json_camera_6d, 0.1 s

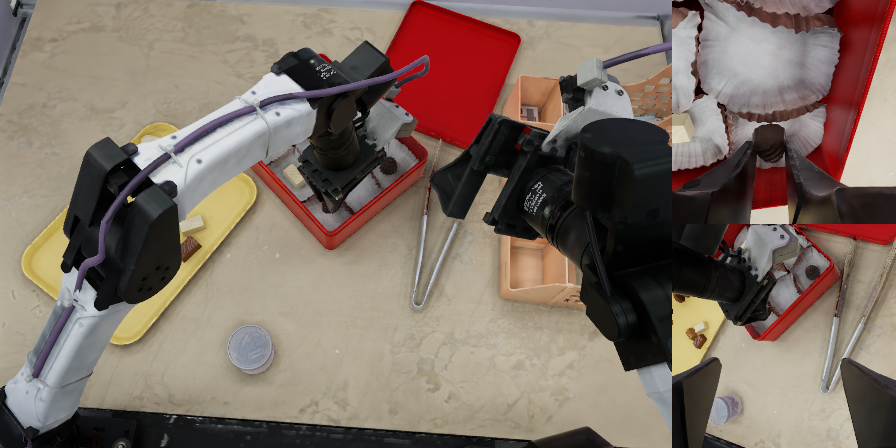R 149 -43 610, -29 -51 81, 90 15 41, 87. L -7 -38 838, 18 36 92, 65 66 -39, 22. Camera 808, 1 -39 -92
{"right": {"position": [0.149, -0.043, 0.610], "rotation": [0.336, -0.846, -0.414, 0.898, 0.154, 0.412], "gripper": 0.087}, "left": {"position": [-0.007, -0.038, 0.838], "rotation": [0.739, -0.665, 0.110, 0.648, 0.656, -0.386], "gripper": 0.022}}

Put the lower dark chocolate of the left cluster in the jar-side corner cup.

{"right": {"position": [0.149, -0.043, 0.610], "rotation": [0.336, -0.846, -0.414, 0.898, 0.154, 0.412], "gripper": 0.087}, "left": {"position": [-0.011, -0.031, 0.850], "rotation": [0.741, -0.656, 0.140, 0.650, 0.651, -0.391], "gripper": 0.002}}
